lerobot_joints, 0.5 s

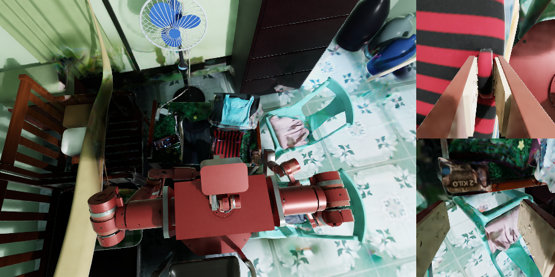R joints 88 -71 -104 -118 6 85 -64, 280 -318 211, 47 -4 -88, 88 -8 47, 50. L joints 51 104 18 -56 -30 39 -4, 289 -86 79, 19 -42 -89, -97 4 -23, 9. Camera -35 42 1453, 36 -2 -93, -9 -100 -1
{"right_j1.pos": 88.5, "right_j2.pos": -71.2, "right_j3.pos": -104.2, "right_j4.pos": -117.9, "right_j5.pos": 6.4, "right_j6.pos": 85.3, "right_j7.pos": -64.4, "right_grip.pos": 68, "left_j1.pos": 51.3, "left_j2.pos": 103.8, "left_j3.pos": 18.3, "left_j4.pos": -55.7, "left_j5.pos": -30.0, "left_j6.pos": 39.2, "left_j7.pos": -3.7, "left_grip.pos": 13}

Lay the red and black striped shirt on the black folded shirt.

{"right_j1.pos": 88.5, "right_j2.pos": -71.2, "right_j3.pos": -104.2, "right_j4.pos": -117.9, "right_j5.pos": 6.4, "right_j6.pos": 85.3, "right_j7.pos": -64.4, "right_grip.pos": 68, "left_j1.pos": 51.2, "left_j2.pos": 103.1, "left_j3.pos": 17.9, "left_j4.pos": -58.3, "left_j5.pos": -29.0, "left_j6.pos": 40.9, "left_j7.pos": -4.5, "left_grip.pos": 0}
